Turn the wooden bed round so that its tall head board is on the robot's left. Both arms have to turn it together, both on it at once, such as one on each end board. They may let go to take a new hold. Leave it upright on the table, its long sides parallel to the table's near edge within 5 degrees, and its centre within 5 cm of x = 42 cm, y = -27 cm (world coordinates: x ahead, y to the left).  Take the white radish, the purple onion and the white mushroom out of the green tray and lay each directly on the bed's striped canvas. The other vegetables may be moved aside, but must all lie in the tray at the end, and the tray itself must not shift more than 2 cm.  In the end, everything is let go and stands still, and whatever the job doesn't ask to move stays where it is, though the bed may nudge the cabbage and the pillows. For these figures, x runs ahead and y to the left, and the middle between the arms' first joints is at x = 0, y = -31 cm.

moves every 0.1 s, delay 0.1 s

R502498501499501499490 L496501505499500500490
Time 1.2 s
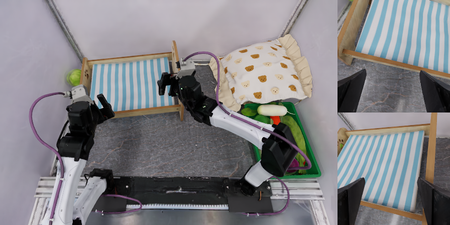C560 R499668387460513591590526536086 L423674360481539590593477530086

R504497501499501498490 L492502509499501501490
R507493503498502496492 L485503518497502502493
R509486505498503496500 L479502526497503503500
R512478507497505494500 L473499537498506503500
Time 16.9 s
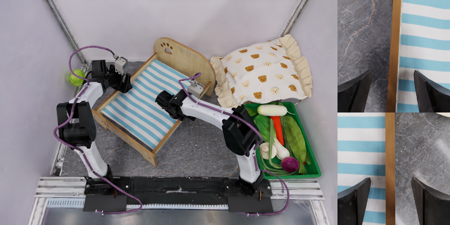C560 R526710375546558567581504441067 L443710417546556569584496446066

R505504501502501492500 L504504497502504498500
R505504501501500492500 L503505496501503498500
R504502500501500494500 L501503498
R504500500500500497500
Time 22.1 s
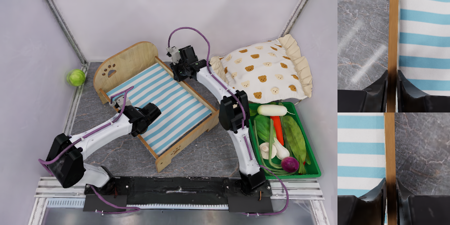C560 R504711428449565556575503566012 L445709356448565555573500569012

R484493516512497509490 L488494510512498509490
R485495515510498509490 L488493510511499510490
R486498514509498508490 L487493510511500510490
R487501513508499508490 L487495509510500510490
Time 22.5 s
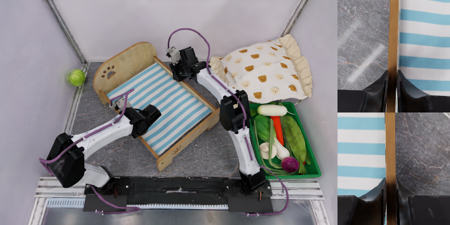C560 R504711428447562558574501567012 L445710356448564556572498569012

R487504513508499508490 L487498509510500510490
R488504512507499507490 L488498508509499510490
R488504512506499507490 L488498508509499510490
R489504511506499506490 L489498507508499509490
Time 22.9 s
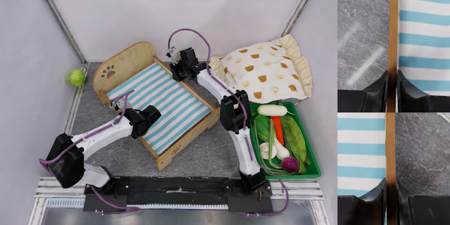C560 R503710429446560559574501567012 L445710357447562557572498569012

R489504511506499506490 L489498507508499509490
R489504511505499506490 L489498507508499509490
R490504511505499506490 L489498507507499509490
R490504511505499506490 L489498506507499509490
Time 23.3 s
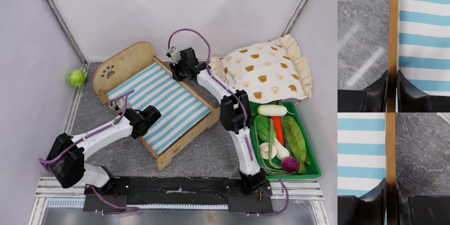C560 R503710429446560559574501567012 L445710357447562558572498569012

R490504510505499506490 L489498506507499509490
R489504510505499506490 L490498506507499508490
R489504510505499505490 L490498506507499508490
R489504509505498505490 L490498506506499508490
R490504510505499505540 L490498506506499507540
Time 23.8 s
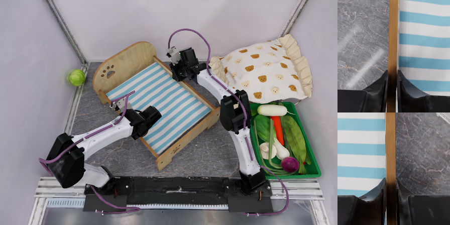C560 R503710429446560559574501567012 L445710357446560559572497569012

R491504510505499505540 L491498506506499507540
R491503509505499505540 L492498505505499507540
R492502505503498505520 L494495504504500505519
R493503503502498504515 L496494503503500503515
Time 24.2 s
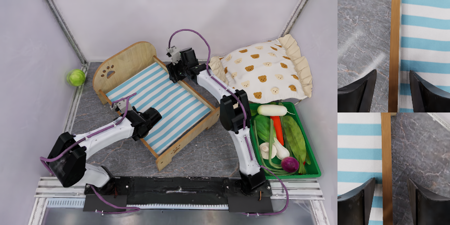C560 R503710432446556562575499566059 L443711358443556560572499569059

R494503501500498503509 L497495501502500501509
R494504499499498502500 L499497500
R495504499 L500498499
R496504498 L500498499
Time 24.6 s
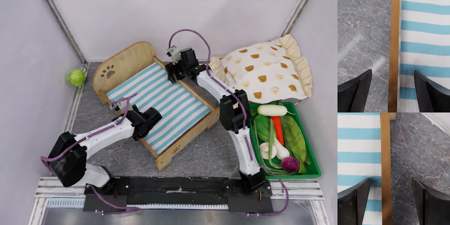C560 R502710433445555563575500566067 L443710359442553561572498569067

R496504498 L500498499
R496504498
R496504498
R497503498
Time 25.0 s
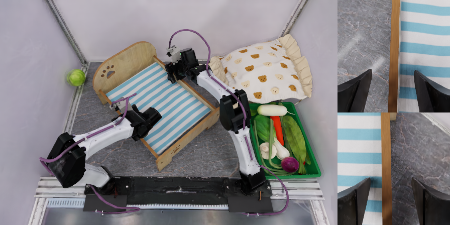C560 R502710433445554563575500566067 L443709359442553562572498569067

R497504498
R497504498
R497503498
R498503498
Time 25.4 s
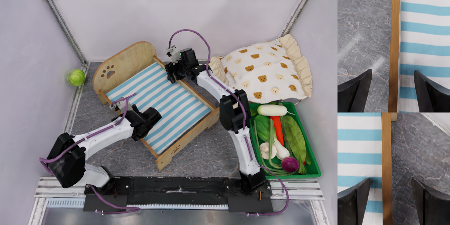C560 R502710433444554563575500566068 L443709359443554562572498569067

R498503498
R498503498
R498503498
R498503498
R498503498
R498503498
R501499495 L501495498
R503494492499500500500 L502489498500501500500
R508485486498501500500 L502476499500503500500
R514476480498502500500 L503464501502504499500
R522466468498503500500 L496456508502508498500
R529455459498505499500 L487454513502511499500
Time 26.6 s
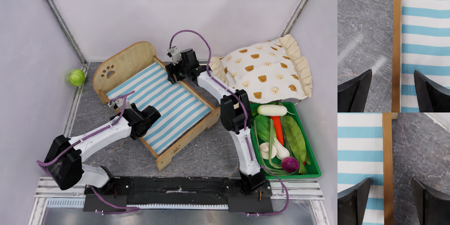C560 R503711429444556562575503566068 L442702359445554564574498567067

R533447451499513500500 L475459523501520500500
R534437451501521501500 L469461534503529500500
R537434447503529503500 L464464546504537501500
R536433442505533503500 L463466554505543503500
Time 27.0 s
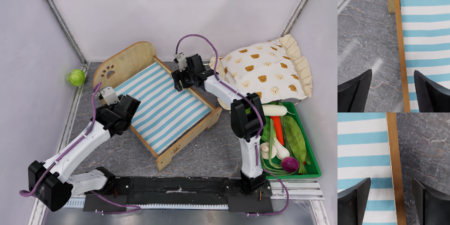C560 R514707412455565562583505555068 L429690363455555571583495556067

R537438436505535503500 L466465563506549503500
R541444436504537503500 L470464567507553503500
R544451435502539503500 L477458566510557501500
R548457436501541502500 L482450565515559500500
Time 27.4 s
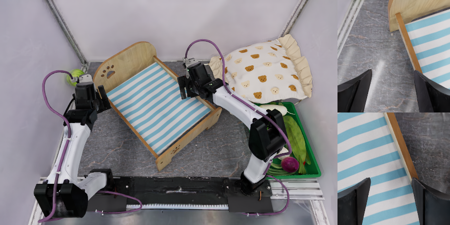C560 R523696389475566571596505529068 L411686377479559578596495529067

R549464443500544502500 L488452556517560500500
R549471448499546501500 L491457548517559500500
R547479459498548500500 L497465537515557499500
R545481467498548499500 L500472530513555498500
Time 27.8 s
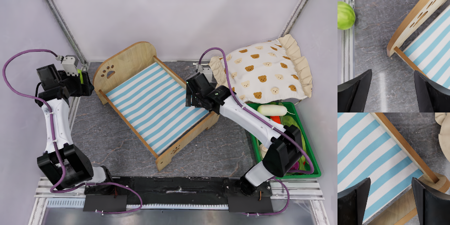C560 R534692371503572570600504492068 L402675393518552583598493483067

R540478478500548500500 L507480522511551497500
R537483483501548499500 L512487517510547496500
R534491486500545498500 L519497515508538495500
R531494487500542497500 L523503516506530494500
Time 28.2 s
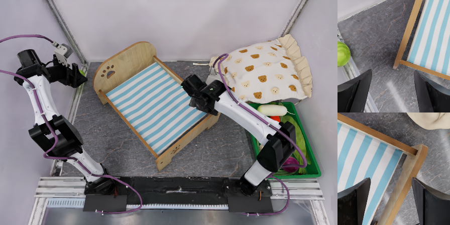C560 R541692364531576557587501451068 L402672402551548571582496443067

R530505489502532497500 L530512520505521494500
R530515492504524498500 L537516527505516495500
R527520495506516498500 L541517529505512495500
R523522501506512498500 L539518530506510495500
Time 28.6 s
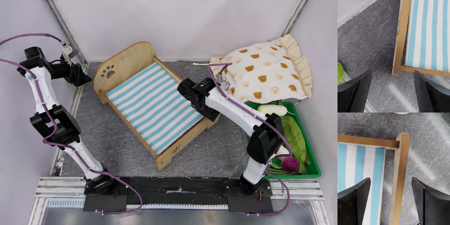C560 R546701358547578541572494431068 L410677406563547562572495431067

R514510508509508500500 L527517527505506495500
R509503511510506501500 L518514524505504495500
R508496510510504501500 L511507519504502495500
R508492509509503500500 L508504515504502495500
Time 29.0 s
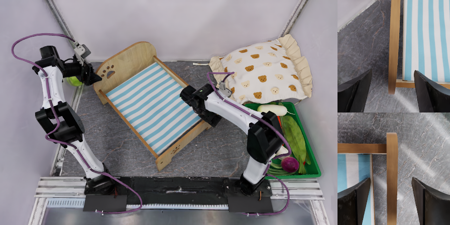C560 R547708358548578540568496427068 L416681410565546560569496428067

R509490507507502499500 L506502511503502495500
R510489505506502498500 L506502509502502496500
R511489504506502498500 L507503508502502495500
R511489504505502498500 L507503508502502495500
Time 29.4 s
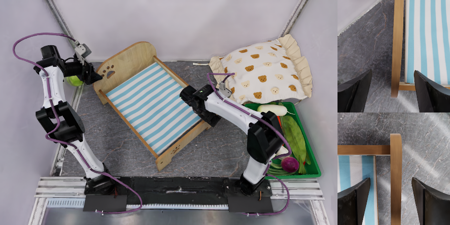C560 R547708359548577541567498426068 L415681411565545561570496428067

R510489503505501498500 L507502506502502496500
R509489502504501498500 L506501504501502497500
R505489501504500499500 L505498502501502498500
R502491501 L502498500
